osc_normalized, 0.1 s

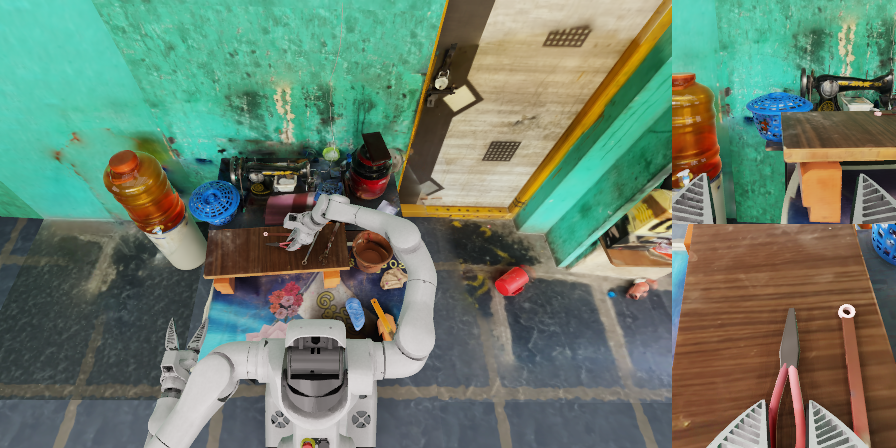R 531 133 161, 0 48 -87, 100 -1 -1, 29. L 203 467 197, 98 3 -21, 3 -100 0, 108. Camera -163 -19 1507, 51 -3 -86, -1 -100 3

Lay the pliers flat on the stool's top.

[0.000, 0.000, 0.000, 0.000, 0.000, 0.000, 1.00, 0.000, 0.000, 0.000, 0.000, 0.000, 0.000, -0.83]
